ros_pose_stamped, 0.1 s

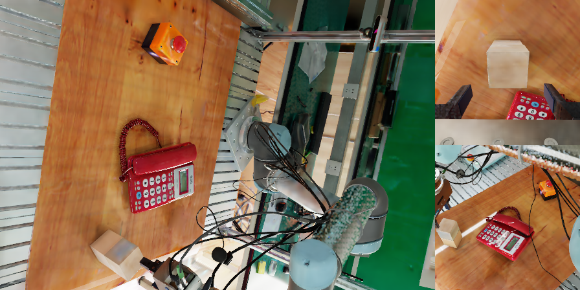R 589 318 176, 0 -1 -100, 57 -82 0, 78. Camera 1078 -49 643, -81 9 -58, -58 -17 79
pose: {position: {x: 0.5894, y: 0.3184, z: 0.1762}, orientation: {x: 0.955, y: 0.298, z: -0.001, w: 0.002}}
gripper: {position: 0.0782}

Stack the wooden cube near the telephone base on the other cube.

pose: {position: {x: 0.5895, y: 0.3185, z: 0.1793}, orientation: {x: 0.955, y: 0.298, z: -0.001, w: 0.003}}
gripper: {position: 0.0790}
